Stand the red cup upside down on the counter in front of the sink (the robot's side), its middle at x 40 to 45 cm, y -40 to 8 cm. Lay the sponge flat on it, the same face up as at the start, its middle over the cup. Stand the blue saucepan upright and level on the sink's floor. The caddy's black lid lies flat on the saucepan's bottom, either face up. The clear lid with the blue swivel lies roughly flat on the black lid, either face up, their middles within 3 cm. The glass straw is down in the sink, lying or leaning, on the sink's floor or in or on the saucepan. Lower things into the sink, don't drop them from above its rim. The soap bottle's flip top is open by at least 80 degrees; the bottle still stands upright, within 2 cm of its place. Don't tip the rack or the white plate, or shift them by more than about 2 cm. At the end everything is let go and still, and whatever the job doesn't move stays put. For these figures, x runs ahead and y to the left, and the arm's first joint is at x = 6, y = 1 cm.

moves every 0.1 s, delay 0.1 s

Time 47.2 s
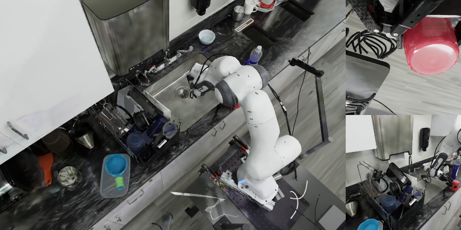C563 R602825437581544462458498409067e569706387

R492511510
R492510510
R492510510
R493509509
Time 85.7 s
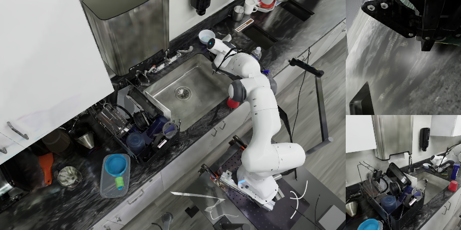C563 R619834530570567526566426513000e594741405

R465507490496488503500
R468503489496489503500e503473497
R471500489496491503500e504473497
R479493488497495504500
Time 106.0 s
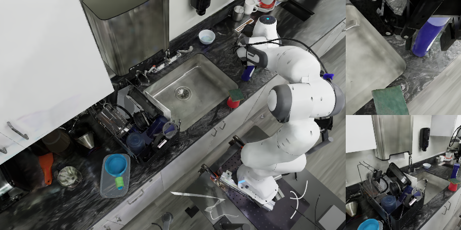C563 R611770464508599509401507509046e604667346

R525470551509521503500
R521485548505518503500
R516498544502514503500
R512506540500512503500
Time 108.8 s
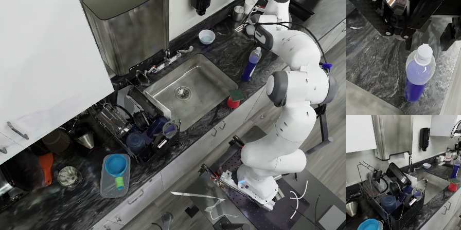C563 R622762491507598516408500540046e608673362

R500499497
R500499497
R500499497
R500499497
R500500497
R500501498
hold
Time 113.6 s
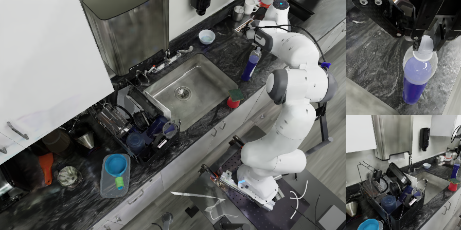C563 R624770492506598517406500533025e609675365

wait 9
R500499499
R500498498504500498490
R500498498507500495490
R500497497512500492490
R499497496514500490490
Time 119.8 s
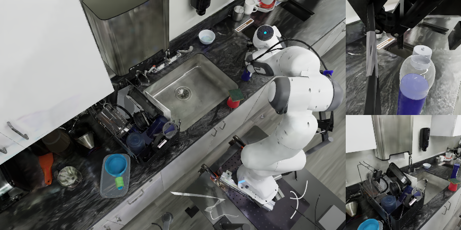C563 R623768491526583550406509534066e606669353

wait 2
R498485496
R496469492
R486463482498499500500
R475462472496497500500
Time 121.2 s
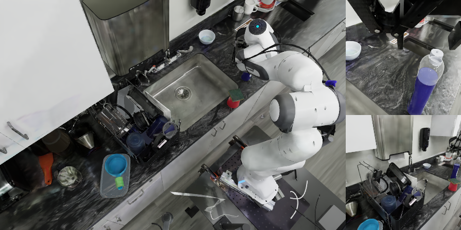C563 R604755477522587544404512525066e603665336

R468500463493494500500
R468499462493493501500
R467499461493493501500
R464499458492492500500
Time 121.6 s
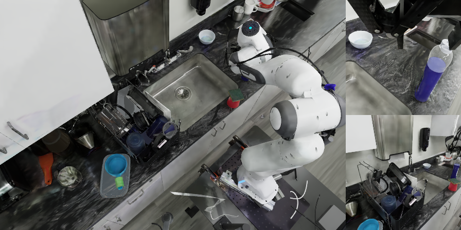C563 R594756469520590540403513519066e602664331

R470499463493493500500
R469499463493493500500
R468499462493493501500
R465500459492492501500
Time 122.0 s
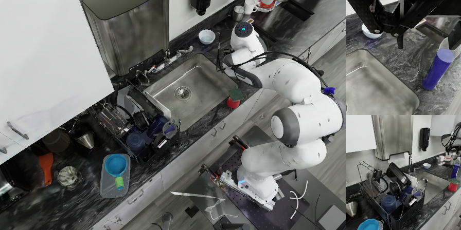C563 R585755462518591536402514514066e602664327

R471500464494493500500
R470500464494493500500
R469500463493493500500
R465500460492492501500
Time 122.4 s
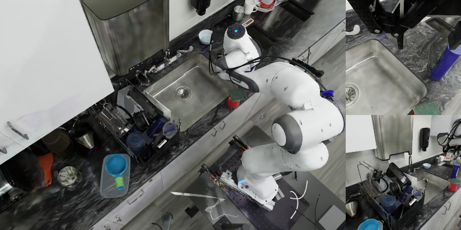C563 R574755453516594531401515507066e601664323

R472500465493493501500
R471499465493493501500
R471499464493493500500
R466500461492493500500
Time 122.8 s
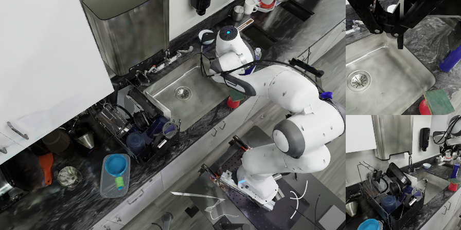C563 R564755445514595526401515500066e601664320

R472499467494494500500
R471498467494493500500
R470498467493493501500
R466498464492493501500
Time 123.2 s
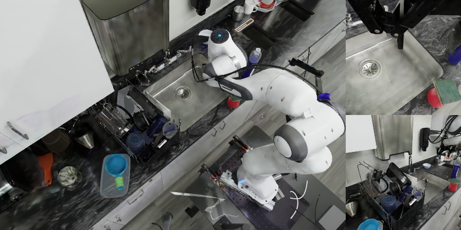C563 R555756436514597522401515494066e601664318

R471497470493494501500
R470497470493493500500
R469497469493493500500
R465497466492492501500
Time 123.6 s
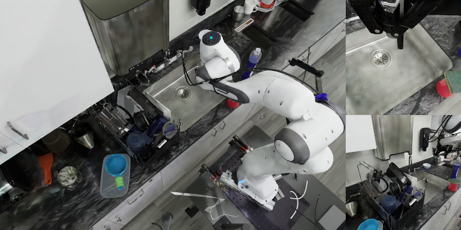C563 R547756429513598518402515489066e601664318

R470498471493494501500
R470499471493493501500
R468500470493493500500
R464500467492493500500
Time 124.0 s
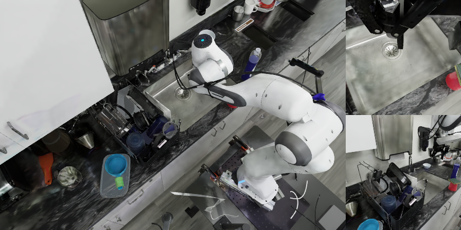C563 R537755421511598513402514483066e600664317

R469500472493494500500
R468501472493494500500
R468501471493495500500
R464502467493494500500
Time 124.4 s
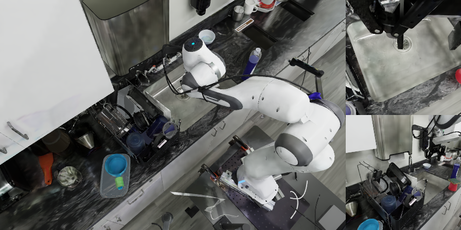C563 R527755412511599509404513475066e599664318

R470502472494496500500
R469502471495496500500
R468502469495497500500
R465502465495496500500
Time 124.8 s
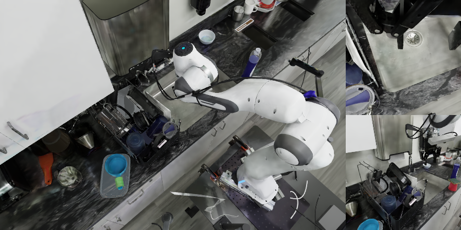C563 R518755404511599506406512468066e597664319

R471502470496497500500
R471502469497497500500
R470503467497497499500
R467503463497497499500e494500508
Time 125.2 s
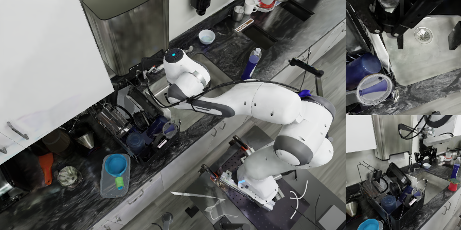C563 R509756395510599505408512463066e596664320

R472503468497498499500
R472503468498498499500
R473503468499498499500
R470504465500498499500
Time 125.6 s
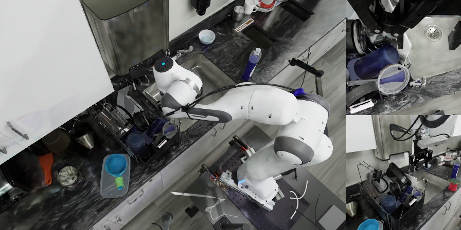C563 R501756386510599505409511460066e595664321

R476503470
R474504470500498499500
R473505471
R469506469501498499500
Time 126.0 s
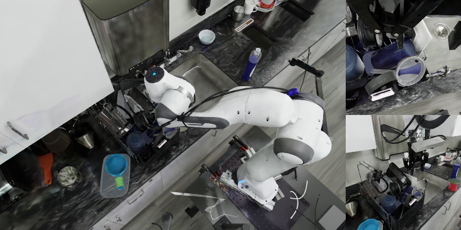C563 R494757377510599505410511457066e593665322

R474506475
R472508474
R470509473
R466510471
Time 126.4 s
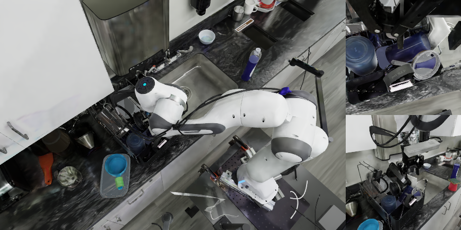C563 R486759368510599506411512455066e590665324

R470509476
R469511475500502501500
R467512475500503501500
R463513472500503502500
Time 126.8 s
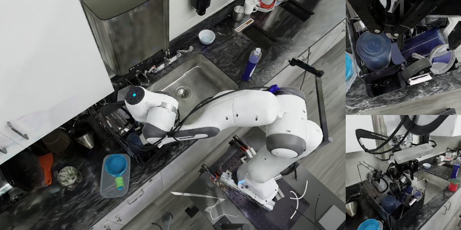C563 R478761360510599506411512456066e585666328

R468511476500503502500
R467513475500503502500
R465513475500504502500
R462515471500505502500
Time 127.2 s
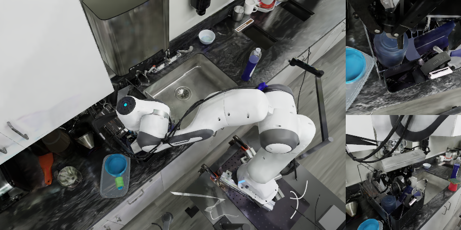C563 R469764352509599506410511458066e579668332

R467513475499504502500
R466513474499504502500
R464513474499504502500
R461514471499504502500
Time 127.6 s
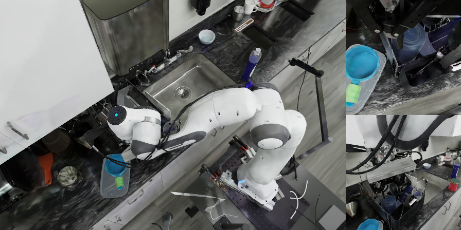C563 R460768344507600506408509462066e571671336

R466512474499504502500
R465513473499504502500
R464513473499504502500
R461513470499505502500
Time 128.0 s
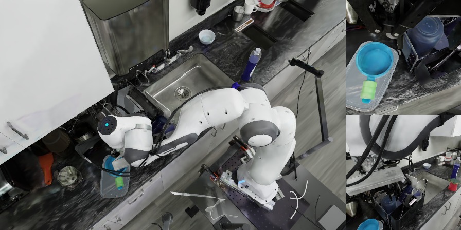C563 R451772336506600505407507464066e564676339

R467512475499504502500
R467514475499504501500
R466515475499504501500
R463517473499505501500
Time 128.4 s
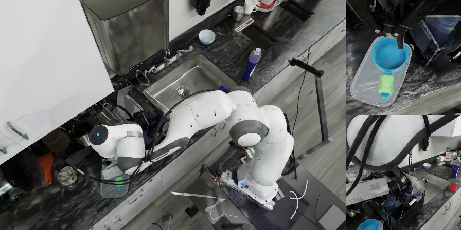C563 R442776328504600504406505467066e556681340

R469514477500504501500
R473521479500504500500
R475528482500503500500
R475534482500504500500
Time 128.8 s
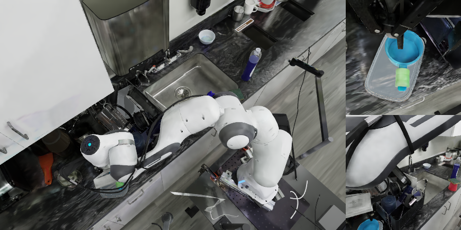C563 R434782321503600503405504470066e548688339

R479528486500503501500
R484533490
R489534494
R492535498
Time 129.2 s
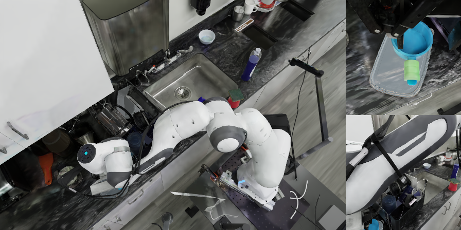C563 R430792317504600503404504472066e542694339

R494532498
R496525498
R497519498
R498515498
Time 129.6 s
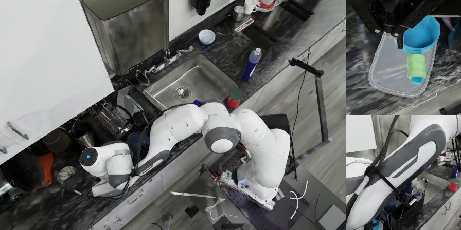C563 R429801317504600502404504472066e539697340

R499512498
R500511498
R500510498
R501510499
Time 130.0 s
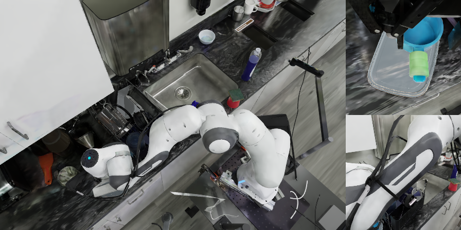C563 R429805317504600502404504472066e538699340

R501510499
R501509499
R501507499
R501504498
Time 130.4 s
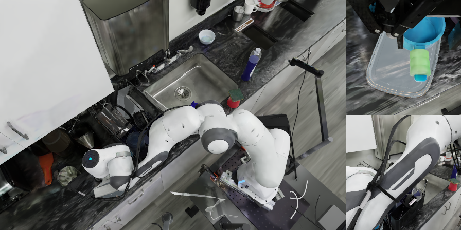C563 R429808317504600502404504472066e537700340

R501501498
R501500498
hold
R502499499
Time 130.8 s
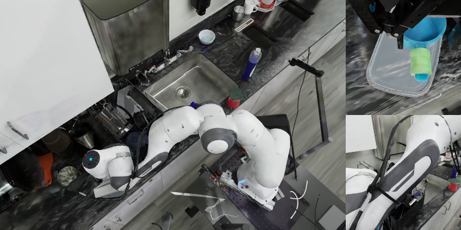C563 R428808317503600502404504472066e537701340

R502499500
R503497501
R502497502
R502496502
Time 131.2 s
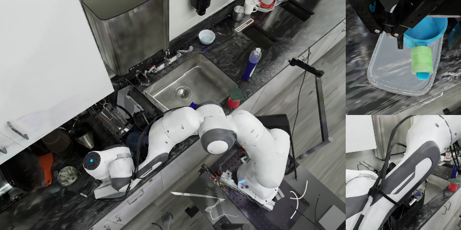C563 R428809316502600503404503473066e537700340

R502497501
R502498500
hold
hold
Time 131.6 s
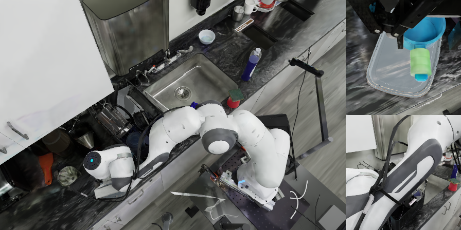C563 R429808317502600504404503473066e538700339

hold
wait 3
R499515501
R500529503
R500540504
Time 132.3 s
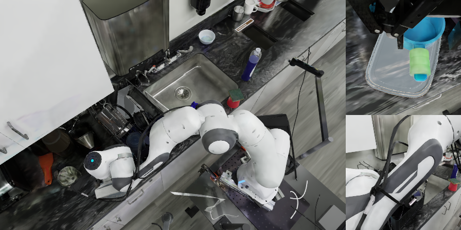C563 R429809317502600504404503473066e537700339

R499544503
R498541502
R496535500
R496525499
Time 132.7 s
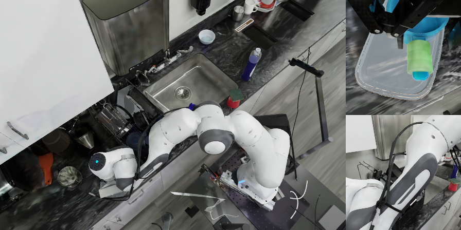C563 R431821319503600503404504473066e535703340

R495520499
R495516499
R495515499
R495515499
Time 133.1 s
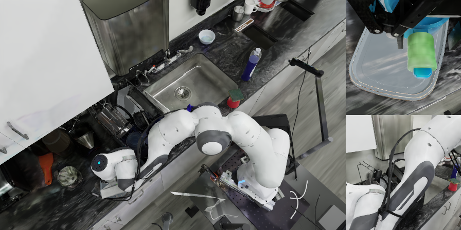C563 R431825319503600503404503473066e534705341

R495516499
R495516499
R495516498
R494513498
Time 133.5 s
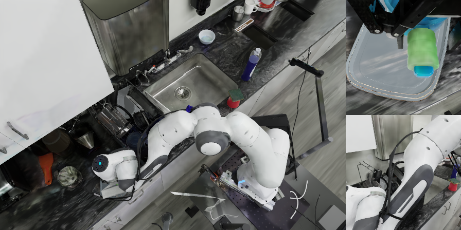C563 R431828319503600503404503473066e534707341

R494510498
R494507498
R494505499
R494505499
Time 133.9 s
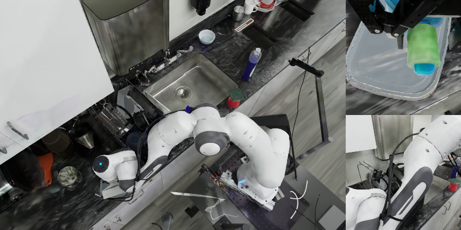C563 R431829319503600503404503473066e533708341

R494505499
R494505498
R494504498
R496503499
R498501500
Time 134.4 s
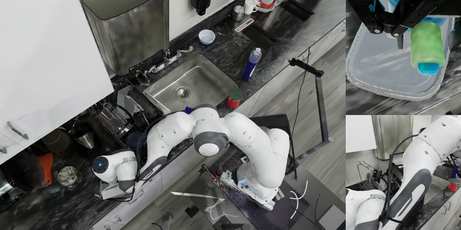C563 R430830319502600503404503473066e532709341

hold
hold
R502498500
R502498500
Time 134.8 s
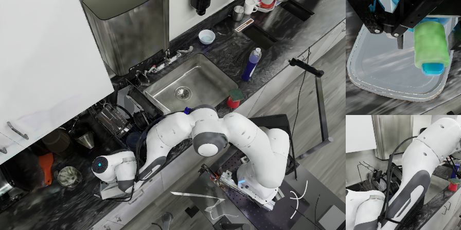C563 R429831319502600503404503473066e532710341

R502499499
R502499499
R502499499
R502499500
R502499500
R502499500
R502499501
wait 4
R501499501500501500460
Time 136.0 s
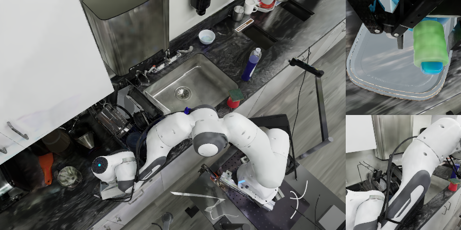C563 R429831319502600503404503473066e532710341

R501499501500501500460
R501499501500501500460
R501499501500501500460
R501499500500501500460
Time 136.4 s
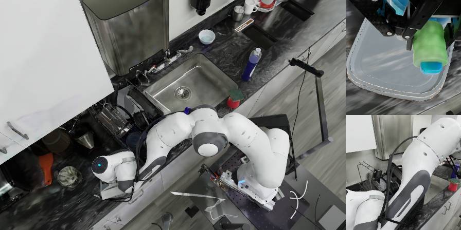C563 R429831319502600503404503473042e532710341

R501499500500500500460
R501499500500500500460
R501499500500500500460
hold
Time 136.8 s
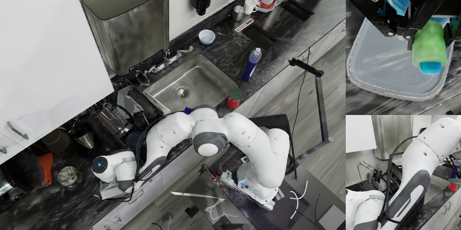C563 R430830319502600503404503473041e532710341

hold
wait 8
R499483500
R499467500
R500444499
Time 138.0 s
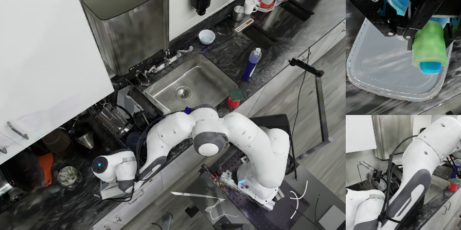C563 R429828319502600504404503474041e533707340

R501427498
R505418496499500500490
R508416495499500501490
R514419492499501502490
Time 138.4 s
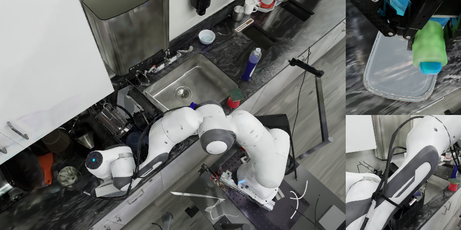C563 R429809319502600504403503476041e538700339

R518422489500502503490
R523425487500503504490
R526426487501504505490
R534428494504503505490
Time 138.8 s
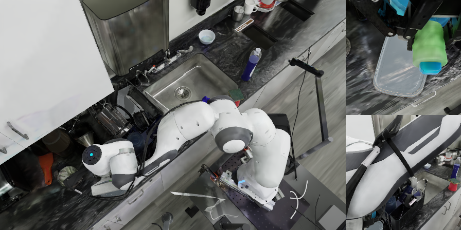C563 R432785315498600504402499479041e548687336

R540430501507502505490
R551439515511498503490
R558448526514494502490
R557463531514491500490
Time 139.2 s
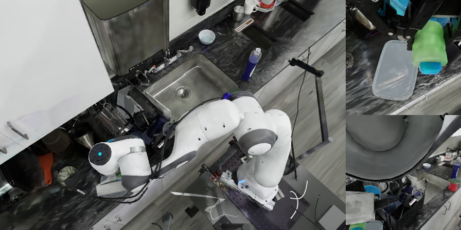C563 R445762317494599513402496480041e565674330

R552474533513489499490
R547481532512488499490
R533487523509490499490
R530487523509489499490
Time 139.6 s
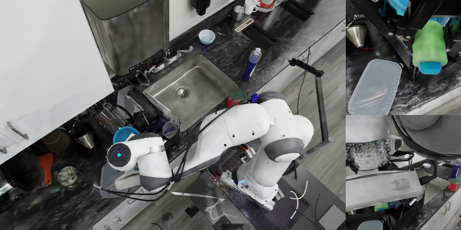C563 R458756326494597525404501474041e579668324

R528486523509488500490
R530484527510487500490
R522485523509488501490
R523484524509488501490
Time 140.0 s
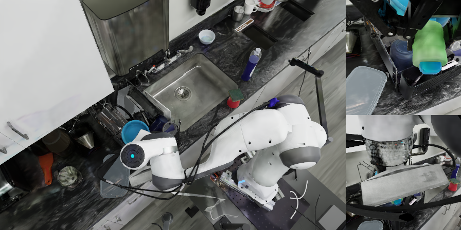C563 R469754333495594534406507468041e590665319

R524483525509487501490
R526482529510486501490
R520484524509488501490
R520485526507489501490
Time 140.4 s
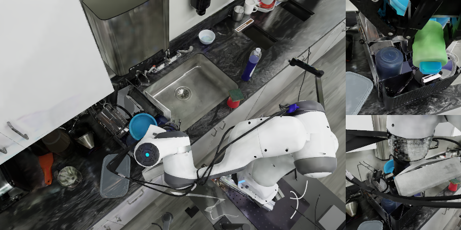C563 R480751342494590542409512461041e601665312

R520486528505490501490
R522486532504490500490
R516487526503491500490
R515489526500493501490
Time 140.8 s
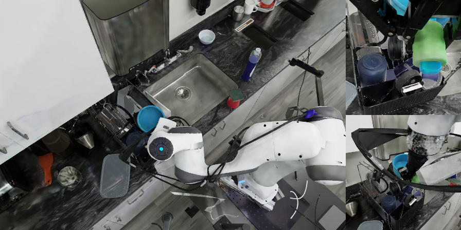C563 R489749351494588546410515459041e610666308

R515491527497494501490
R517492531495495500490
R511493526495495501490
R510494527492497501490
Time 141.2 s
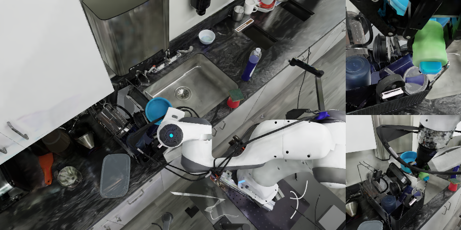C563 R496748359495589545410516459041e615667307

R509496529490499501490
R511497534488500500490
R507497529490500500490
R508498530489500499490
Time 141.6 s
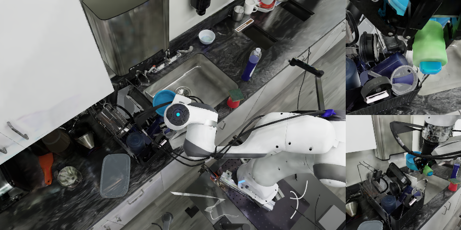C563 R504749370497594535408512462041e618667307

R509499531488501499490
R511501535486501499490
R506500531488500499490
R504504533488499498490
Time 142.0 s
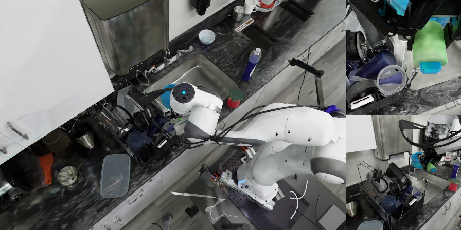C563 R511750379500597525406508466041e617666309

R503507534489497498490
R503511538488497498490
R500508533490496499490
R499513534492494499490
